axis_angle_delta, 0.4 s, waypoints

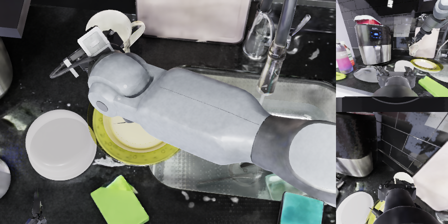R 796 -9 173, 72 12 -68, 37 -90 22, 8. L 531 196 117, 95 -17 -26, -18 -98 1, 89. Camera 185 -27 1154, 39 -9 -92, -23 -97 0

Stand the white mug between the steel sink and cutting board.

right position: 1.7 -14.2 -0.4; rotation: 0.03 -0.05 -1.00 11.8; gripper: 0.0
